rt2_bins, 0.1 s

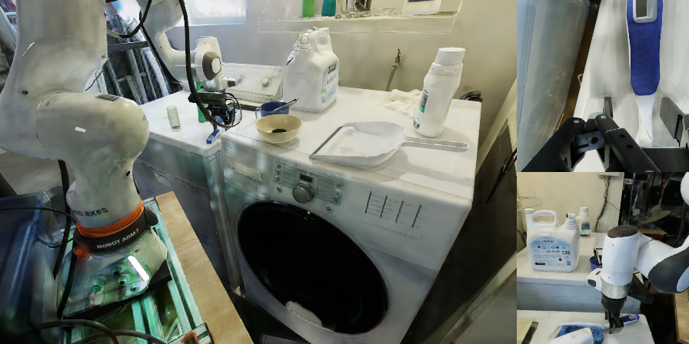R 413 449 -72, 0 0 -100, -63 78 0, 50. Camera 81 -486 357, 39 74 -56, 86 -50 -7

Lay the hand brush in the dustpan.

0 128 128 128 128 128 128 110
